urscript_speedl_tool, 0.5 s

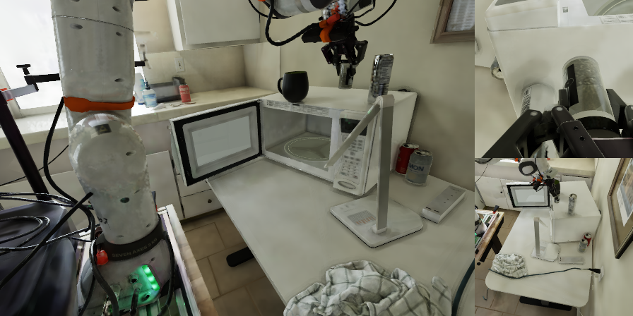R 347 94 803, 31 92 22, -59 0 81, 43. Camera 518, -4 42 91, 100 9 0

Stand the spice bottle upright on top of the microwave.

speedl(in_tool([0.024, 0.022, 0.091, 0.01, 0.00, 0.00]), a=5)
rq_move(245)
